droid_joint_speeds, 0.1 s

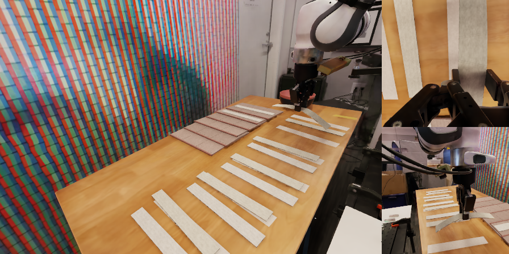R joints -22 0 14 -147 -8 148 6, 443 -74 122, -1 -7 -100, 12 99 -7, 33. Camera 187 673 396, 71 -56 -43, -65 -76 -9

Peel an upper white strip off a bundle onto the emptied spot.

[0.05, 0.38, 0.09, -0.03, -0.28, 0.31, 0.30, 1.00]
